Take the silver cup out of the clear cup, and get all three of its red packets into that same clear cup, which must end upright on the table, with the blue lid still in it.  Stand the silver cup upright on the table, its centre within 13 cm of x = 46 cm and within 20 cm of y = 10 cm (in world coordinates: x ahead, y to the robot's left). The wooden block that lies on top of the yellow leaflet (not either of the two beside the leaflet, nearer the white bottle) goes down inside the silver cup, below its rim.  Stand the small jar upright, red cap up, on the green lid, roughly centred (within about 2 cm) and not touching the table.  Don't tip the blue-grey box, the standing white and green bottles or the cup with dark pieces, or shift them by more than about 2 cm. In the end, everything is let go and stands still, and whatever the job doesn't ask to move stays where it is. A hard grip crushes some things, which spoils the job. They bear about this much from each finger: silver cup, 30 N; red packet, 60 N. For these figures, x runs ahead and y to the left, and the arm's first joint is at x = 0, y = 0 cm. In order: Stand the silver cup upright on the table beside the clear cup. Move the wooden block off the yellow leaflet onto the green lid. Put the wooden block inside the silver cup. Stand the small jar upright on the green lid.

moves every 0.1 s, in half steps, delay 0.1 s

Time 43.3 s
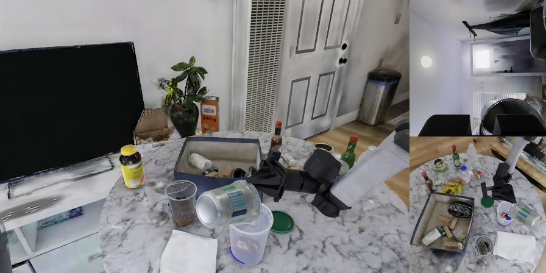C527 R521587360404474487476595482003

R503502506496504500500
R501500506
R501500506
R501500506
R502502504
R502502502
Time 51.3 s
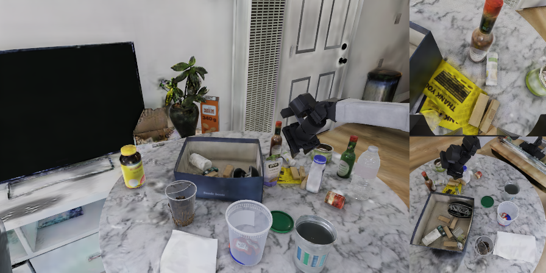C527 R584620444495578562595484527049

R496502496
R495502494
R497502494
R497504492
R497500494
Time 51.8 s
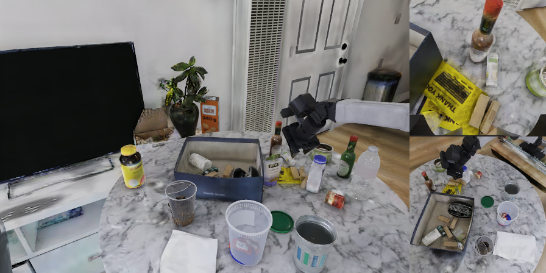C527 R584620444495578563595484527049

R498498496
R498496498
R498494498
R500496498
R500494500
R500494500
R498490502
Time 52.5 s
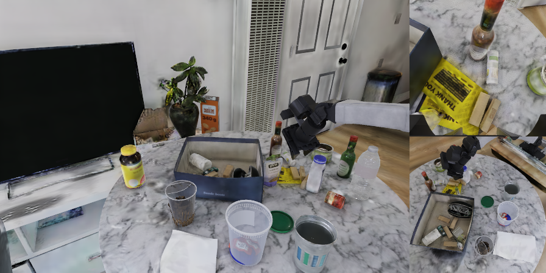C527 R584621444495578562595484528049

R498490502
R498490502
R497502510504500500500
R498512518506498499500
R497524532508496501500
R500540538508494499500
R508556539508492495500
R519572544507492491500
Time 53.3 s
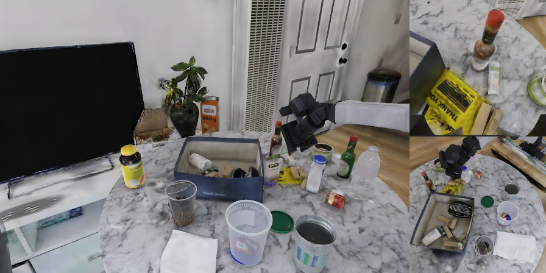C527 R581619449490572569595486529049

R524588538503494490500
R527604529498494486500
R522616516495494487500
R517618504493494487500
R516610500491496489500
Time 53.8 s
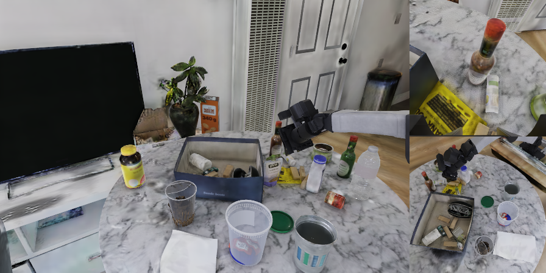C527 R582627457489567574594482531049

R516600502491498491500
R518592502491498491500
R520586502493500493500
R518570502493500495500
R518562500493500495500
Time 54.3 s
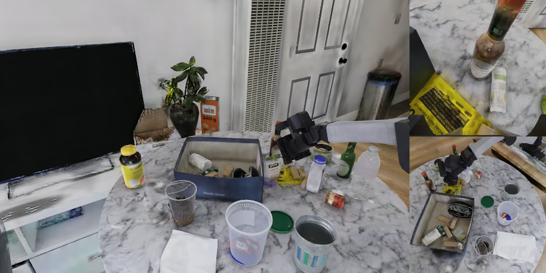C527 R582636457489568573593481532049

R518560498493500493500
R518562496493500493500
R516562496493500493500
R516562496493500493500
R518562496491500493500
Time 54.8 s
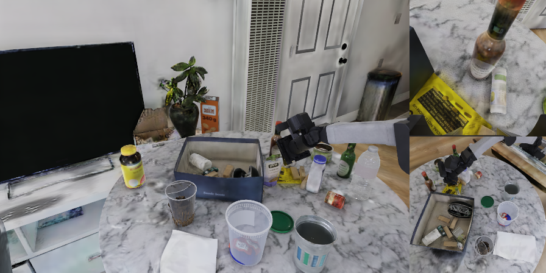C527 R582637458489568573593481532049

R518558496493500493500
R516552496493500495500
R516548498493500495500
R516546498493502495500
R514542498495502494500
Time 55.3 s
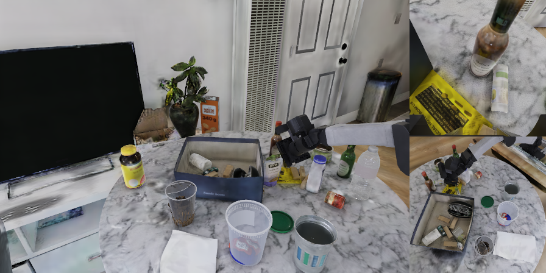C527 R583640457489569572592480533049

R508524501
hold
R498496502
R498496502
R498496502
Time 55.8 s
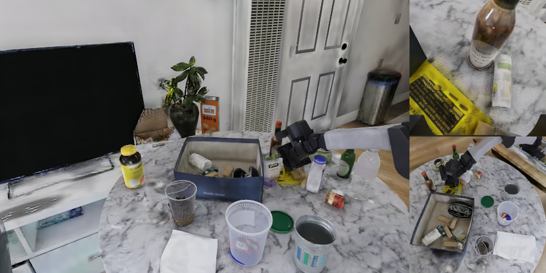C527 R584645457491571570592480533049

R498496502
R500496502
R498496502
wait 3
R500498500500500500492
R500498500500500500492
R500498500500500500483
R500498500500500500483
R500498500500500500483
R500500500500500500484
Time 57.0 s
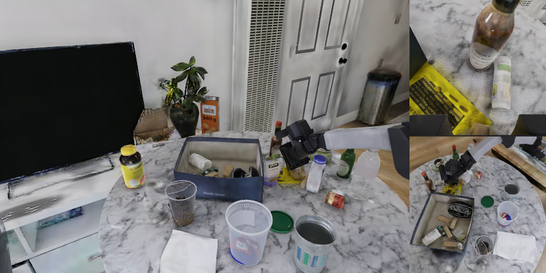C527 R584644457491570570592480533026

R500500500500500500492
R500500500500500500485
R500500500500500500492
R500500500500500500492
R500482504502500502492
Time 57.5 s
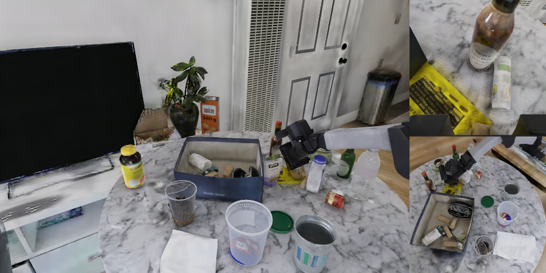C527 R584644457491570570592480533024

R501462508504500504490
R500442514509500505490
R498422518513500507490
R497396526517502510490
R493370533524502514490
R487332544532502521490
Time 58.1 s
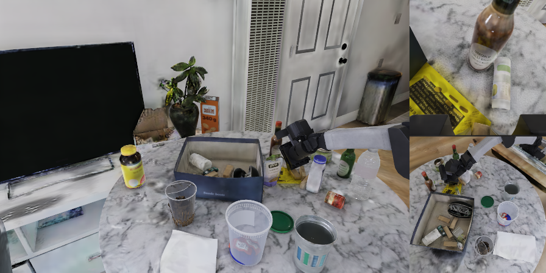C527 R584643458490569571592480533024

R479304549541502524490
R467302512533498523490
R459320470522496518490
R453358423507488511490
R444388391497482508490
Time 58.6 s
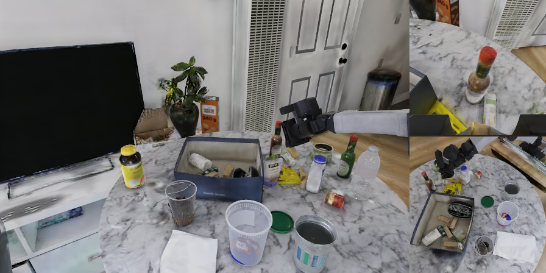C527 R581617462484555582594484530024

R446424369489474507490
R455446362485470508490
R477472358483470508490
R487490357481468510490
R494514352481468510490
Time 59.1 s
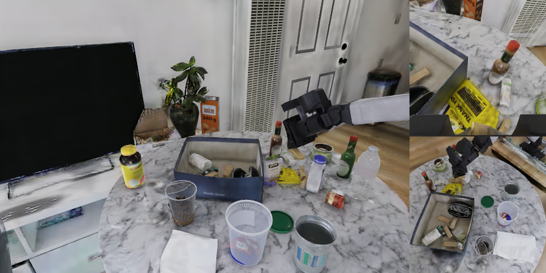C527 R575610436472563572588487545024

R498530347483468510490
R504548347485470510490
R508562350485472508490
R515572360487476507490
R520576365488478505490
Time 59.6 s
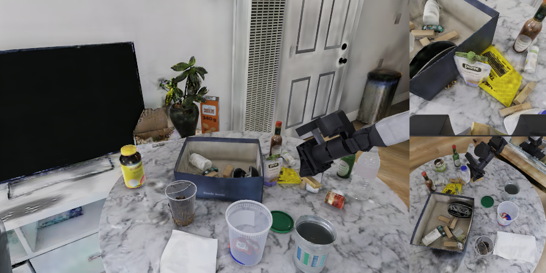C527 R579624410460569561581495558024

R521574379490482505490
R518570391490484505490
R512556420492488505490
R504546443492492505490
R496534464494494503490
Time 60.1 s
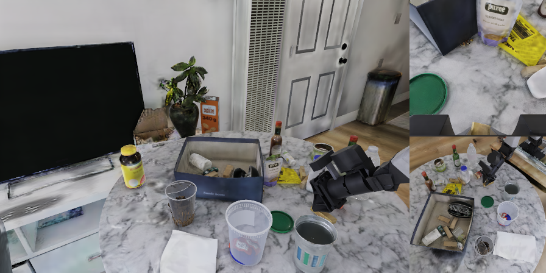C527 R583639394456570556577497564024

R499542468492494501490
R502538466490494499490
R502526466490496499490
R501514468492496501490
R501512470492496501490
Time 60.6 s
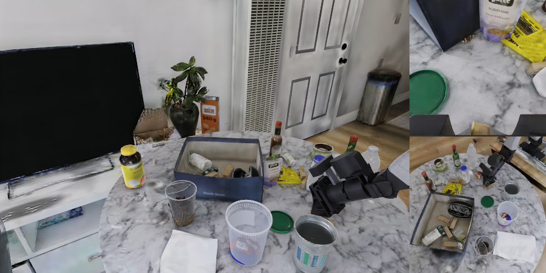C527 R583643394456570556577497564024

R501512470492496501490
R501512470492496501490
R499508474494496501490
R498502484
R499500490
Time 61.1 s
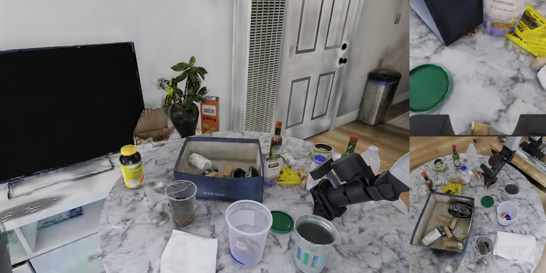C527 R583644392456572554576498565024

R499500490
R499500490
R499500492
R499500494
hold
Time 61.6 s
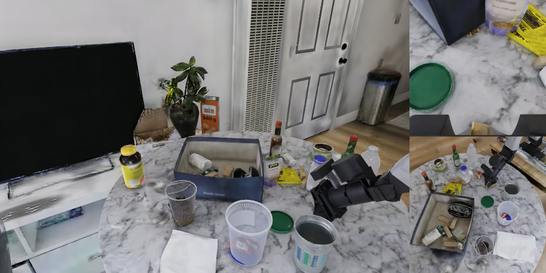C527 R583644391455572553576499566024

hold
hold
hold
R500500498500500500519
R500502496498498500519
R509496487509500509514
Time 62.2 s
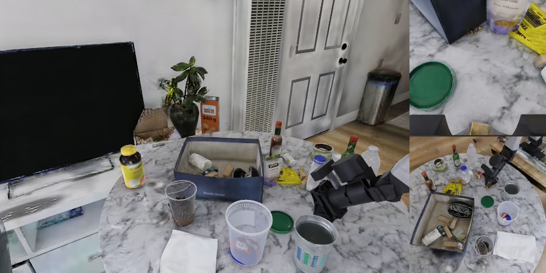C527 R583645389455573552575500566037

R515482490522502518500
R528480479531502523500
R532478478535502526500
R532486478533504525500
R534500478528504519500
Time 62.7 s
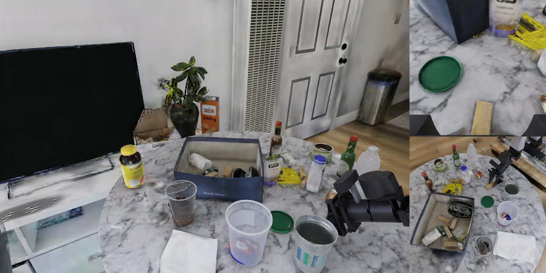C527 R588643382442552563574502567042

R531516485519504512500
R533530486513506505500
R520520500508506501500
R511510509506506499500
R504500518506506499500
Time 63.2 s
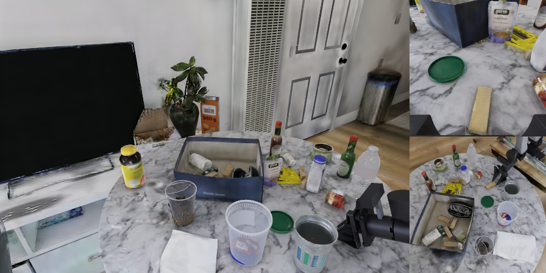C527 R592645377438543566573502568042

R502496520506506499500
R502496518506506499500
R502496520506506499500
R500496518506506499500
R500496518506506499500
R500494516504504500500
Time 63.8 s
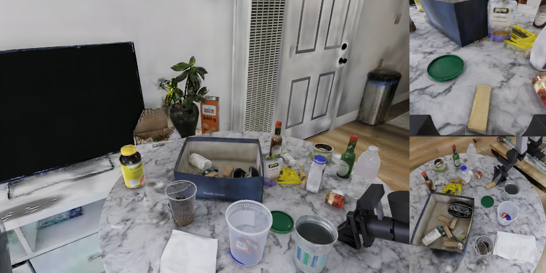C527 R592646377439543567574501567042

R499494512
R499496508
R500498504
hold
hold
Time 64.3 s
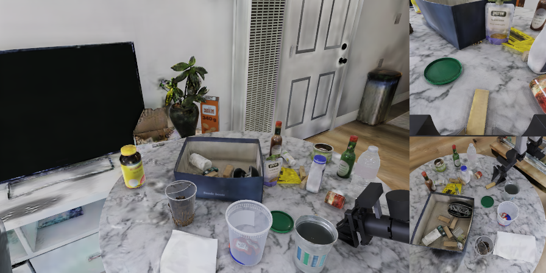C527 R592645379439542568575500566042

hold
hold
hold
R495496507
R491496513
R489494513
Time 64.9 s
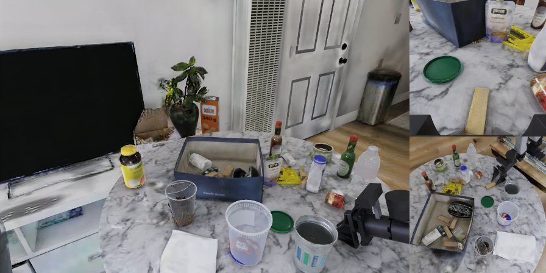C527 R592646379440543567575500567042

R491492511
R496494504
R498496502
R498496502
R498496502
R498496502
R498496502
R500496502
R500496502
R500496502
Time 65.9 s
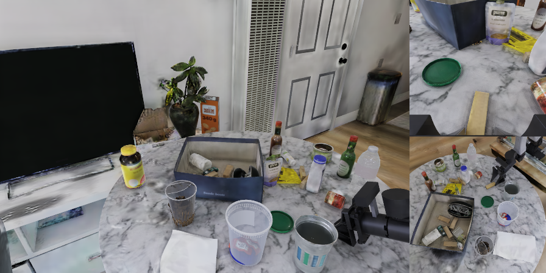C527 R591646380440542568575500566042

R498496502
hold
hold
hold
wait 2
R500500498500500500492
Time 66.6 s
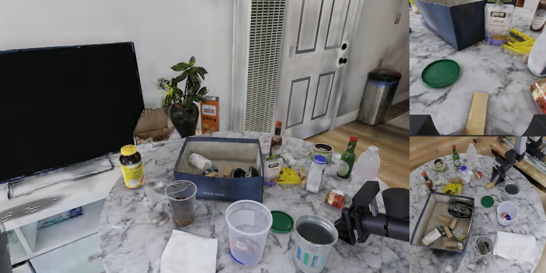C527 R591645380440542568575500566042

R500500498500500500492
R500500498500500500483
R500500498500500500483
R500500498500500500484
R500502498500500500486
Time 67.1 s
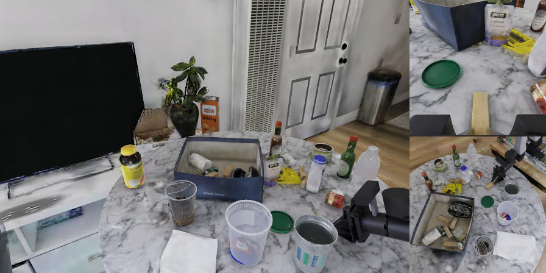C527 R591645380440542568575500566022

R500502498500500500486
R500502498500500500492
R502502498500500500492
R495476490498498498492
R488452483495496494490
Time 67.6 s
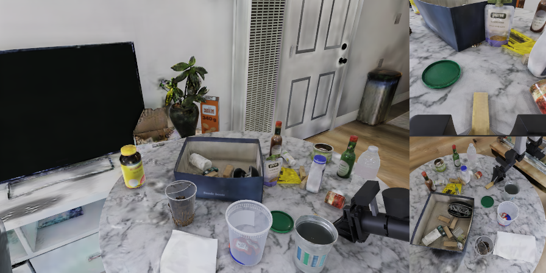C527 R591645380440543568575500566021

R476404479493494495490
R461374474493492495490
R446346480491492493490
R434328489489496491490
R428328484478496484490
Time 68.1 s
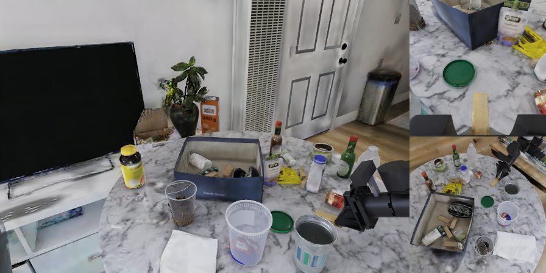C527 R588627373443560556570499572021

R425336476471496477490
R421364460465496472490
R416392449460496468490
R423454438458498466490
R430494433460498468490
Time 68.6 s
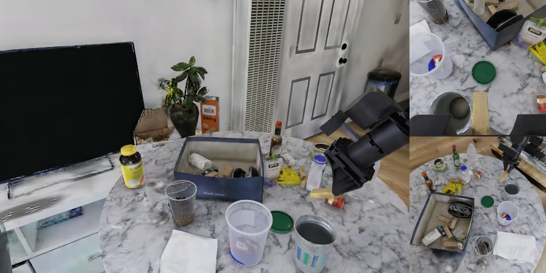C527 R573595362461587531564502576021

R447520437469500475490
R456530444476500482490
R470526465485502492490
R480518480489504495490
R489512489494504497490
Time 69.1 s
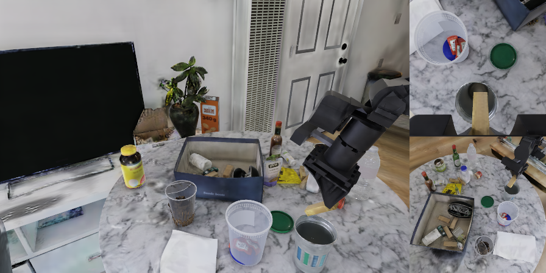C527 R567598354472594519564504577021

R489510491
R491514493
R491514493
R493512493
R495508492
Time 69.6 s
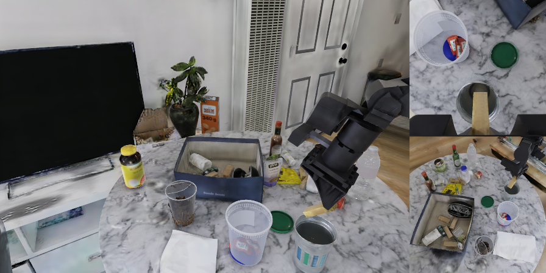C527 R566599353473595517565505576021

R498502496
hold
hold
hold
R498524500497498494490
R498550498493498489490
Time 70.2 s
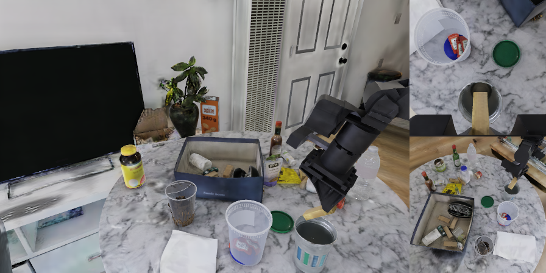C527 R566600353473595517565505576021

R498580498490498481490
R498596496488498479490
R498592498490498481490
R498584498492498485490
R498568500495498488490
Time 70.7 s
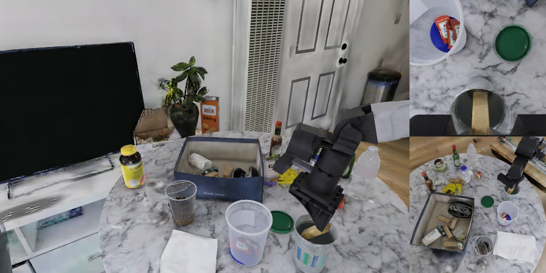C527 R565617352487599509565502576021

R500558500495498490490
R502548498497498492490
R500540500497498494490
R502526500
R504516500
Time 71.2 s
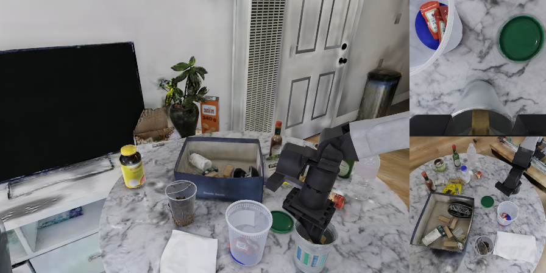C527 R565625352491599506565501576021

R502508500
R502506500
R502506500
R504506500
R506506497
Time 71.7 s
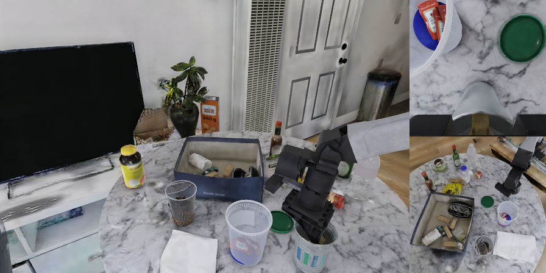C527 R565626353491599506565501576021

R506506497
R506506497
R508506497
R506506497
R504504498
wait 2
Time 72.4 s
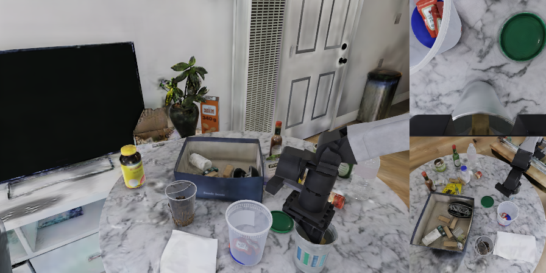C527 R565627352492599506565501576021

R500476500502500504517
R500454500505500508517
R507414507510502517513
R514376517515502527500
R542366552526504535500
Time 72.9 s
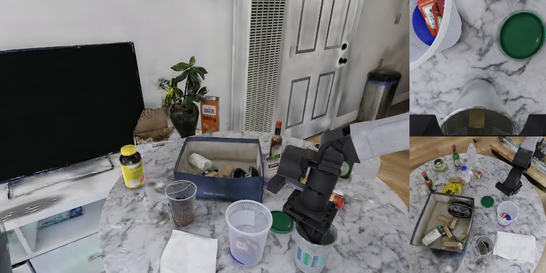C527 R566624352490599507565501576037

R571380583535506541500
R607432615538512538500
R624474627538512532500
R630512619537510526500
R626532609535506524500
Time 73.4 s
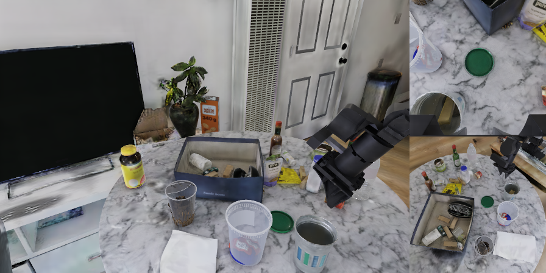C527 R581610371464588531570503572037

R619540598533502523500
R615542592531502523500
R599532580526500521500
R588524569524498521500
R564512555520496518500
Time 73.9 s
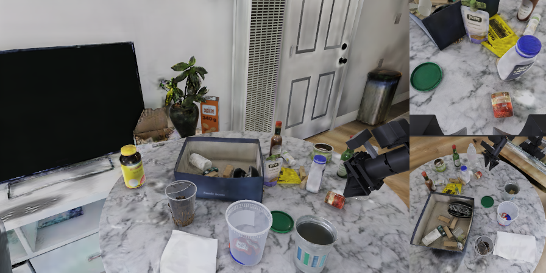C527 R604621393453570554575500566037

R550514539511494513500
R528514515503494506500
R513504507500496504500
R504498504
R507496505
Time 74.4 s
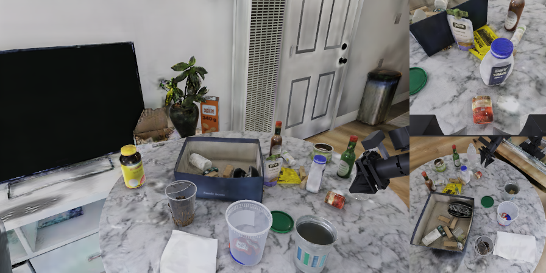C527 R611623399446562557573501568037

R511498505
R511498505
R511498505
R506498503
R504498502
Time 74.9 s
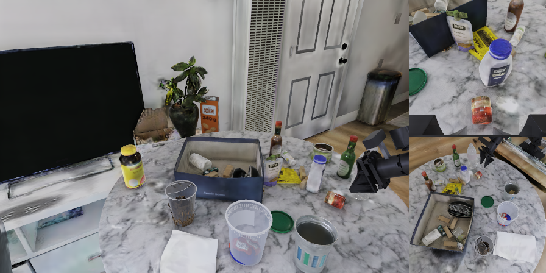C527 R612623399446562557574501568037

hold
hold
hold
R499510506500496500521
R496522515500494500521
R490544519498494498509
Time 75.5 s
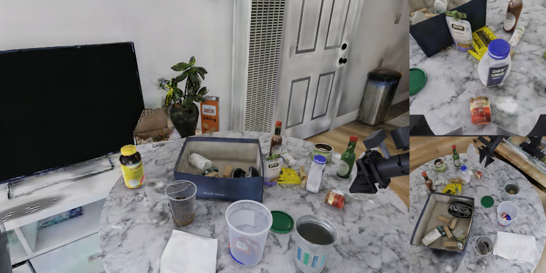C527 R612624400446562557573501568061

R484558522496494498500
R479560526
R475556529504496500500
R469540533508496503500
R468532536511498505500
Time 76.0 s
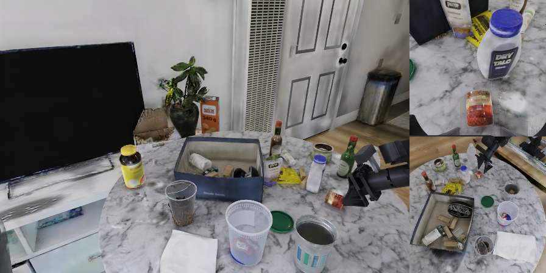C527 R611638402446564554572502569058

R467522532511498505500
R467516526508498503500
R472504519506498503500
R476494519506500501500
R480488518
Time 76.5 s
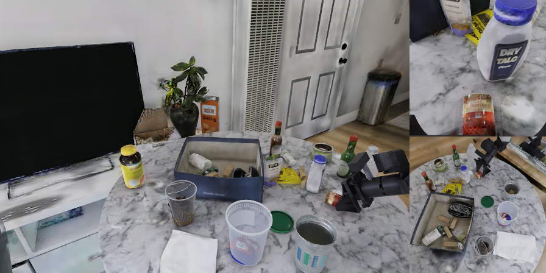C527 R609644405444561556571501570058

R480488518
R482488518
R484488520
R488492515
R495496511
